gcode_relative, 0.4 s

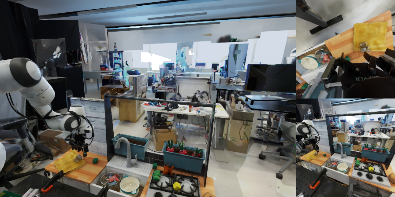R 577 255 223, -1 2 -100, 33 94 2, 81. Camera -38 -477 840, 90 36 -26, 37 -93 0

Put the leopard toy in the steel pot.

G91 G1 X13.3 Y44.9 Z9.6 A0.2 B0.1 C0.1 S81.4
